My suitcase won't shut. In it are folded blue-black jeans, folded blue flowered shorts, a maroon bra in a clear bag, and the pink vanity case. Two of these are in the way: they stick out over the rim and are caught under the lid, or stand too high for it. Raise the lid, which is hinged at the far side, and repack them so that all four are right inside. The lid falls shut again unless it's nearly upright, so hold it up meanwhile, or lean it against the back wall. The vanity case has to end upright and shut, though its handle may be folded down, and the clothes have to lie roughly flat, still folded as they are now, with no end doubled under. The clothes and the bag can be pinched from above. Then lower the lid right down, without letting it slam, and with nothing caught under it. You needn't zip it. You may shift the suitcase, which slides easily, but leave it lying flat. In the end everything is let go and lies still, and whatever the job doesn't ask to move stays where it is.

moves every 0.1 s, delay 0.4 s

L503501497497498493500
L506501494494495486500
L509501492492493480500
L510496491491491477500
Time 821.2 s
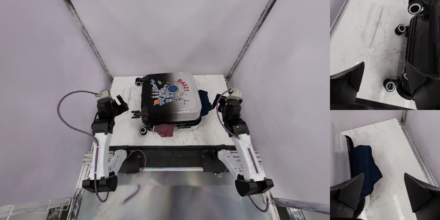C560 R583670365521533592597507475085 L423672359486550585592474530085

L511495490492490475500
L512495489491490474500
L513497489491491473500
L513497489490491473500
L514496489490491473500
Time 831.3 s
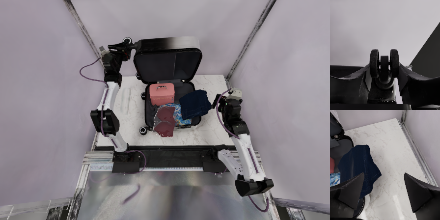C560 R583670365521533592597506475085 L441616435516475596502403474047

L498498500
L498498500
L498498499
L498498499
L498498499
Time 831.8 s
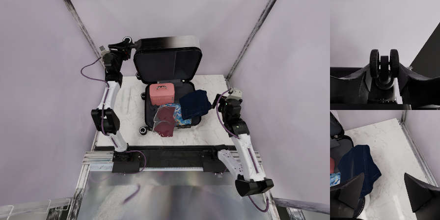C560 R583670365521533592597506475085 L440615436514474596502404474047

L499498499
L499498499
L500498499
L500498499
L500498499
L500498499
L500498499
L500498499
R491502500498493498500 L500498499
R481505500495486497500
R472507500493479495495 L500498499
R466508500491475494495
R462507500490472494494
R461504500491471494500 L501498499
R461500500492471494495 L500498499
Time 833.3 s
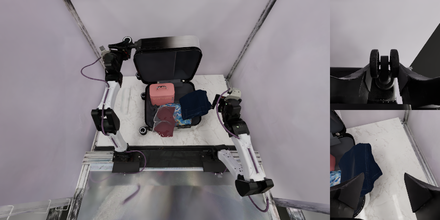C560 R580671364515535592598504482084 L440615436514474596502404474047

R461500499493471494500
R460500498493471494495
R461500498493471494500
R461500497493471495500
R462499497493471495500
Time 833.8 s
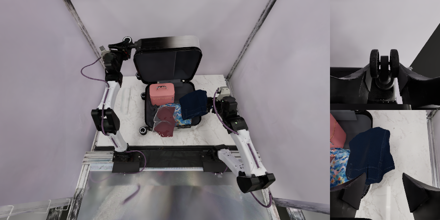C560 R568676365489548587599497514075 L440615436514474596502404474047

R462500496493470495495
R462501496492470495495
R462500495493470495494
R462500495493470495500
R463501494493470495500
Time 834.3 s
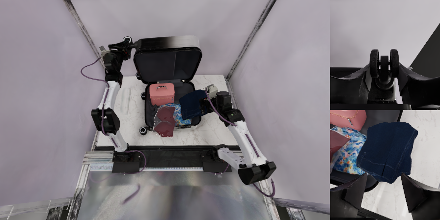C560 R555680365467560573589494545071 L440615436514474596502404474047

R463501493492470496500
R464501492492471496495
R464501492492470496495
R464502491492470496494
R465503490491470496500
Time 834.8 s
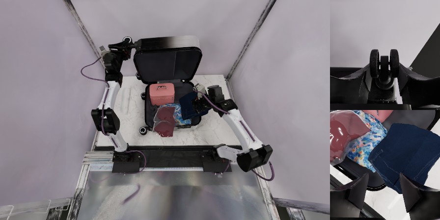C560 R543683365451570552569495572066 L440615436514474596502404474047

R465503489490470496495
R466503488490470496500
R467504487490471496500
R468505486489471496500
R469506485488472496500
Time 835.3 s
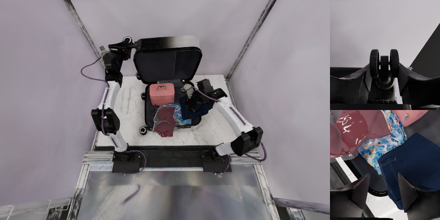C560 R530685366443578526542500591058 L440615436514474596502404474047

R469507485488474496500
R468510484488481496500
R470511484489488496500
R473510485490493497500
R477507488491497498500
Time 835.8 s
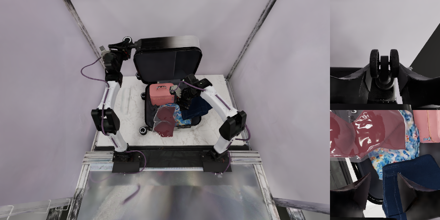C560 R517689367445583500512508599056 L440615436514474596502404474047

R484503490493499499500
R487502491493501499500
R488501491493501498500
R488501492493501498500
R489502492494501498500
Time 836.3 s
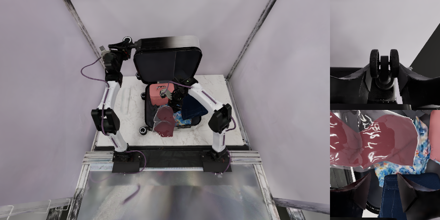C560 R507694365450585487501515599056 L440615436514474596502404474047

R491504491493501498500
R492502491494501498500
R491501492494501498500
R493500492495501498500
R496499491495501498500
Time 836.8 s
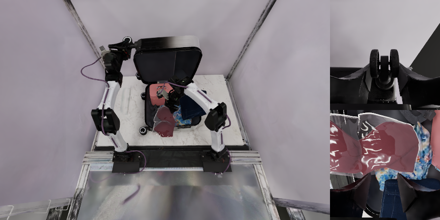C560 R503696365451586485501518598056 L440615436514474596502404474047

R499498491496501499500
R500497492496501499500
R500497492496501499500
R500497492496500499500
R499497493497500499500
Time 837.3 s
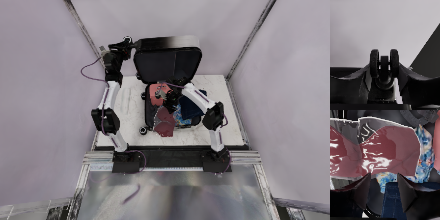C560 R501697365452586483501520598056 L440615436514474596502404474047

R499498495
R499500496
R500501498
hold
hold
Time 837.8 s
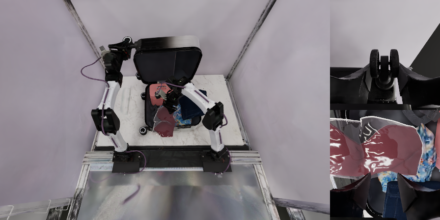C560 R501696363452586482502521598056 L440615436514474596502404474047

hold
hold
R494507497499500499500
R488514493498499497500
R482523488497499495500
R478530485496498493500
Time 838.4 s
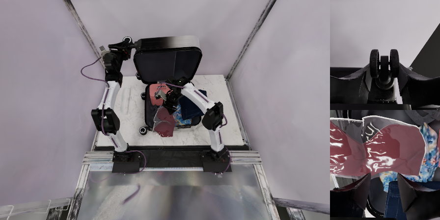C560 R501697363453586481502523597056 L440615436514474596502404474047

R483529488498499494500
R491527493500501496500
R499524497502502497500
R502523498503502498500
R502513500505501499500
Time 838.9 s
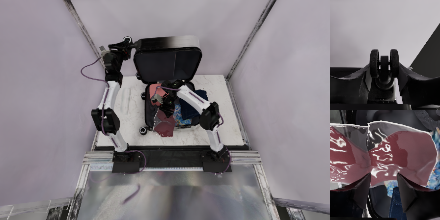C560 R495703357458587473500529596056 L440615436514474596502404474047

R502510501505500499500
R503511500503500498460
R503511500503500497460
R504510498502500497460
R505511499503499496460
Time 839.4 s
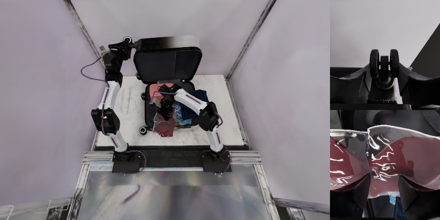C560 R494708355457587474502530596056 L440615436514475596502403474047

R505510499503499496460
R505510499503499496460
R504504499508498497490
R502497499513497497490
R501490500519495497490
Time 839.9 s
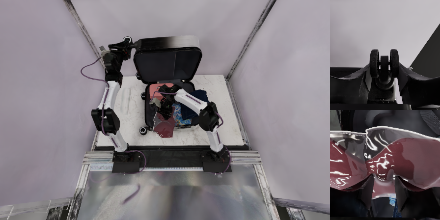C560 R493708356456586475502529596041 L440615436514475596502403474047

R499484501524494498490
R499480502526493499490
R499476504527494500490
R499473508527494501490
R499470512528495502490
R500474514523497503490
R502479514517498503490
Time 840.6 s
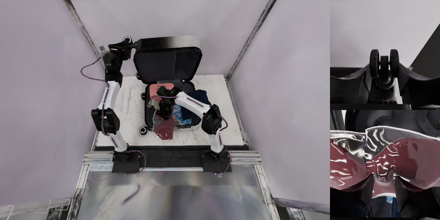C560 R492705353459590488496511599041 L440615436514475596502403474047

R502485513512499502490
R503489512510500502490
R502489511509500502490
R502489510509500502490
R502489509508500502490
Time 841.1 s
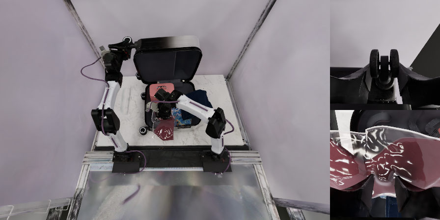C560 R491700353459591501492495600041 L440615436514475596502403474047

R501490506506500502490
R500493504503500502490
R500498502
R500503500
R500504499
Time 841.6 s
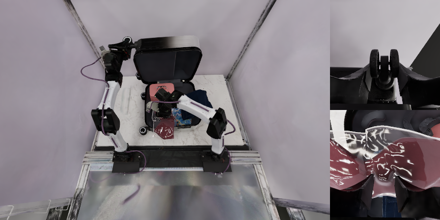C560 R491698356458590507492488599041 L440615436514475596502403474047

R500504499
R500503499
R500502499
R499502499
R499502499
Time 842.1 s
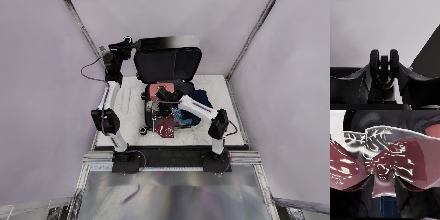C560 R491697356457590509492486599041 L440615436514475596502403474047

R500502499
R500502499
R490501498500493501490
R480499496501486502490
R469497496502478504490
R461495495503473505490
R458494491503470505490
R460495488503469504490
R463497487502469504490
R468500487501470504490
R478502487499476502490
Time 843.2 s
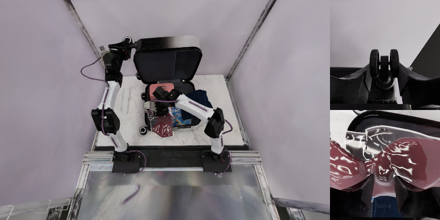C560 R482696357451587503473482595041 L440615436514475596502403474047

R482505487499479502490
R485505487498482501490
R485505487498483502490
R487505488498485502490
R492508488497489500490
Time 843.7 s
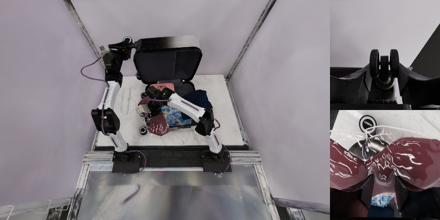C560 R470695356448585491448477582041 L440615436514475596502403474047

R495509489497492499490
R495509491497494499490
R495512492497495499490
R495513492497495499490
R496513492497496499514
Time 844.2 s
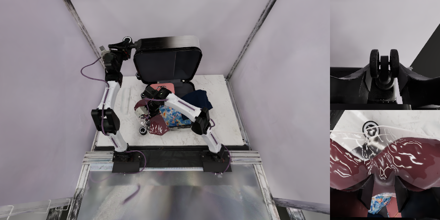C560 R467696354448584484438476575041 L440615436514475596502403474047

R496513493497496499511
R496513493497496499511
R496511493497497499500
R496511493497497499500
R497511494497498498500
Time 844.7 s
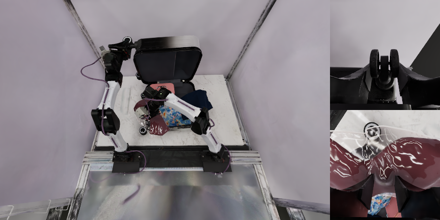C560 R467697354448584483437476574052 L440615436514475596502403474047

R498508495498498498500
R500504497
R501499498
R502496499
R502496499
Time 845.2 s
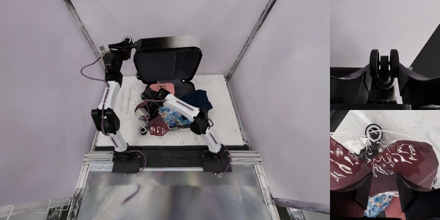C560 R465700353449584480435478572052 L440615436514475596502403474047

R502496499
R502496499
R501496499
R500497500
R500497500
hold
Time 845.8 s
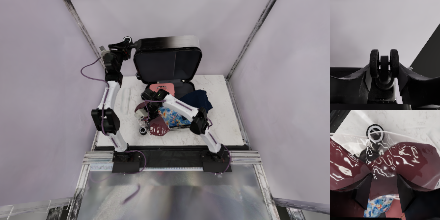C560 R466701352450584479434479572052 L440615436514475596502403474047

hold
hold
R502489502502500504500
R504478503504500507500
R508467504506500512500
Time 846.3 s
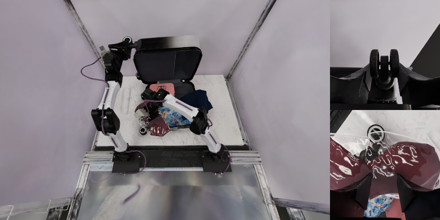C560 R466700352450584479434479572052 L440615436514475596502403474047

R512453507509501516500
R514453510509508514500
R515457516510515511500
R518473521508522506500
R523490524506528501500
R527497526506532499495
R529495528507534499495
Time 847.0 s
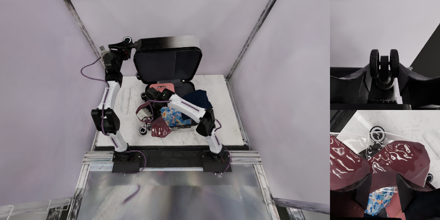C560 R470690350442580484437469572052 L440615436514475596502403474047

R529490529508534500494
R529486529509535501500
R529488529509535501500
R531491528508535501500
R531493528508535500500
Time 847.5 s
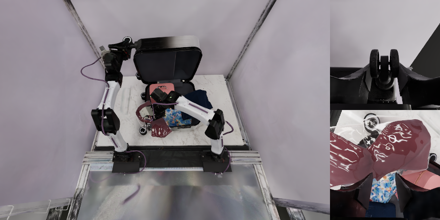C560 R478691353444583502457470585047 L440615436514475596502403474047

R532493527508535500500
R532493527508535500500
R533493526509535500500
R533494525509536501500
R534494525509536500500
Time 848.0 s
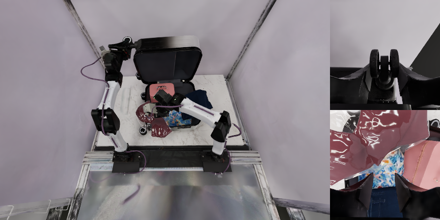C560 R487691358452585523485467593045 L440615436514475596502403474047

R534495525509536500500
R535495525510536500500
R538497524509536499500
R541500522508536497500
R541501521508536496500
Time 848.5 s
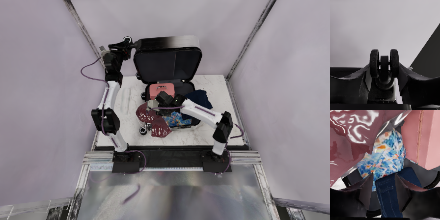C560 R496692362466585540514463592045 L440615436514474596502403474047

R541503520508536495500
R538506520508536495500
R536509520508536495500
R533512520508536495500
R532512519509536495500
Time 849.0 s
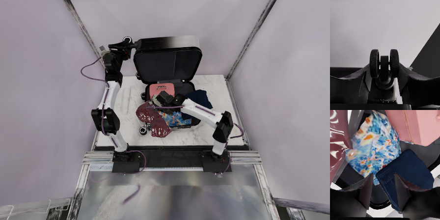C560 R505692366484584553542458580045 L440615436514474596502403474047

R530515518509536495500
R529519517510535495500
R527524515510535494500
R525526513510534494500
R521517513510527495500
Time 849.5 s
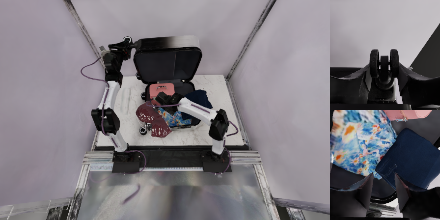C560 R512698369507583555564454561045 L440615436514474596502403474047

R519515512510525495500
R519510512510523495500
R518510513510522495500
R518510512509518494500
R519508511509516493500
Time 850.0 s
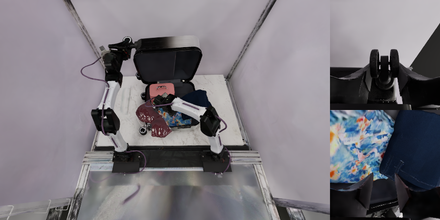C560 R516710369527582551577450539045 L440615436514474596502403474047

R518505511509514494500
R517503512509513494500
R517503512508512494500
R517504513508512493500
R517504512508512493500
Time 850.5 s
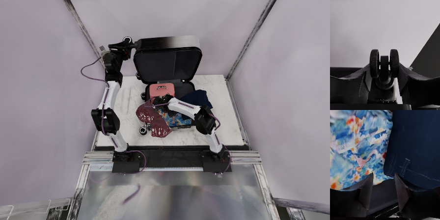C560 R517715369537580547582448524045 L440615436514474596502403474047

R517502512508510493500
R517499511507507493500
R516495512507505493500
R516494512507504494500
R515494513507504494500
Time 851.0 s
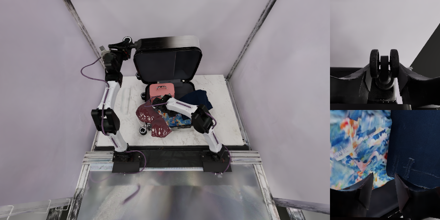C560 R517719370542579544584447515045 L440615436514474596502403474047

R516495512507504493500
R514495511506503493500
R511496509505502494500
R505497506504500496500
R502497503503499498500
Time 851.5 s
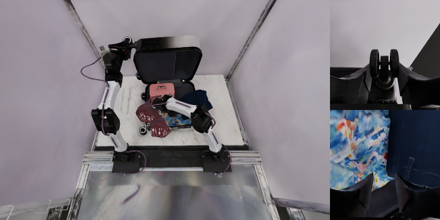C560 R519718370544578544584446512045 L440615436514474596502403474047

R500498501
hold
hold
R498500499
R499501498
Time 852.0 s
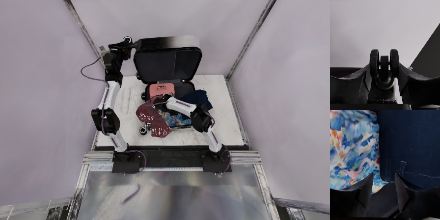C560 R522718373549573547581441508045 L440615436514474596502404474047

R499500499
R499500499
hold
R499500499
R499500499
R502508499
R505515499
R508518500
R507514502
R507508505502500504500
R508506506502501505500
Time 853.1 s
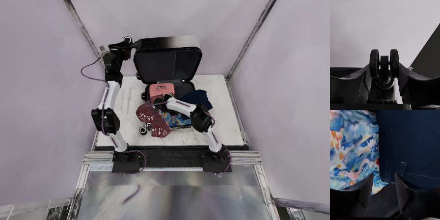C560 R523720372550573547580440508045 L440615436514474596502404474047

R507506506501502504500
R506505505500502502500
R504505504499502502460
R504505504499501501460
R503505503498502502467
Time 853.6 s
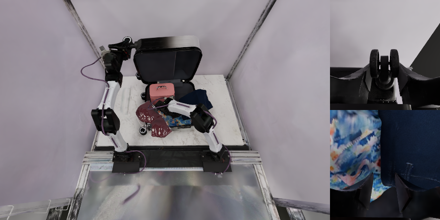C560 R525724372548573549580441509045 L440615436514474596502404474047

R503505501498502502491
R504504500497501501491
R503504500498501501491
R500499496498501506491
R497494493497501512491
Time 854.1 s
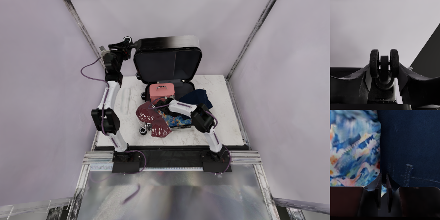C560 R525724373548572549581441508009 L440615436514474596502404474047

R494488490497500518491
R491484487496500521491
R489480485497499522491
R485478485497498523491
R484477485498498522491
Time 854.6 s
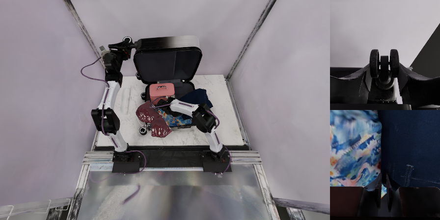C560 R525724373542577548586449507009 L440615436514474596502404474047

R483477486499498522491
R486482489499498516491
R489487493500498510491
R492490497501499505491
R494492498501499503491
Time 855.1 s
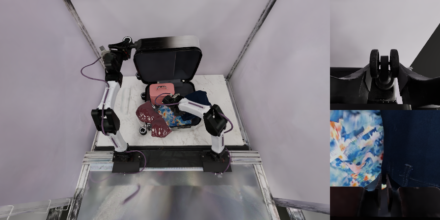C560 R523719369521587544596473508009 L440615436514474596502404474047

R495492498
R495491499
R496491499
R496492500
R497493500
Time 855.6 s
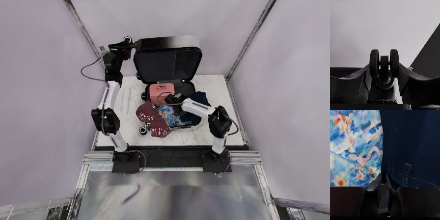C560 R522718367514590542598481509009 L440615436514474596502404474047

R498495500
R499497501
R499498501
R499498501
R499498501
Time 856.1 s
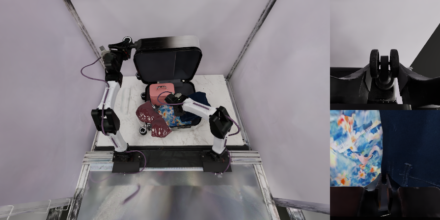C560 R521716367512590542598482509009 L440615436514474596502404474047

R499498501
R500498501
R500499502
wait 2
R491499498499501505491
R480499495496501511491
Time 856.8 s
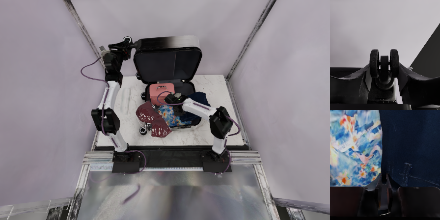C560 R521716367512590543598482510009 L440615436514474596502404474047

R471499494494501518491
R463501492491500524491
R458503492490499529491
R454503493489498532491
R454504494490498534491
R458506496490499535491
R461507498491498535491
